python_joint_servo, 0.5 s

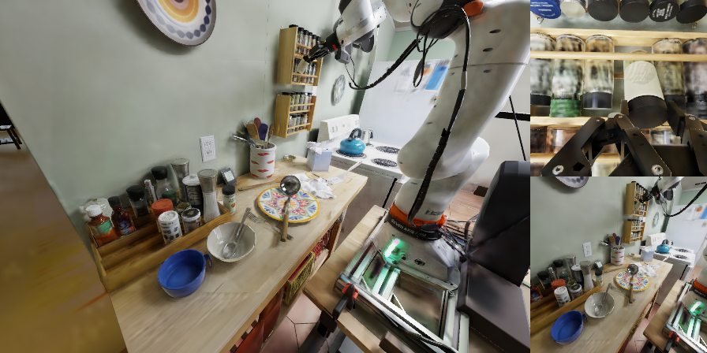R joints -21 2 -12 -91 55 134 -66, 671 -303 603, 88 11 -46, -13 99 0, 47. Camera 7 633 457, 63 -63 -45, -69 -73 5
arm.servo_j([-0.362, 0.026, -0.216, -1.588, 0.959, 2.347, -1.153])
arm.gripper.move(0.047)

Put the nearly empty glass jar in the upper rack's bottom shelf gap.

arm.servo_j([-0.365, 0.213, -0.233, -1.305, 0.726, 2.201, -0.915])
arm.gripper.move(0.007)
